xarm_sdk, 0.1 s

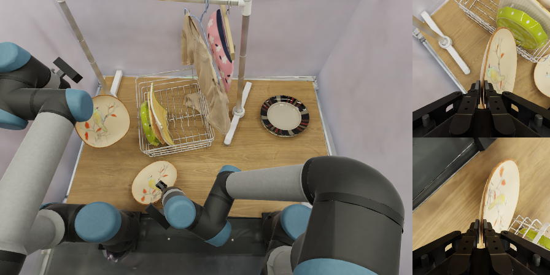R 126 117 106, 43 27 -86, 54 68 49, 5. L 368 412 306, 22 -8 -97, -64 -76 -8, 6. Camera -118 -35 981, 47 2 -88, 1 -100 -1
right.set_servo_cartesian([125.9, 117.4, 106.3, 150.4, 8.6, 136.6])
right.set_gripper_position(53)
left.set_servo_cartesian([368.3, 411.9, 306.2, -175.1, -12.8, -41.4])
left.set_gripper_position(57)

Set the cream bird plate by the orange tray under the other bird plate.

right.set_servo_cartesian([149.9, 181.7, 109.9, 149.6, 8.1, 150.0])
right.set_gripper_position(0)
left.set_servo_cartesian([368.3, 411.9, 306.3, -175.2, -12.8, -41.5])
left.set_gripper_position(0)
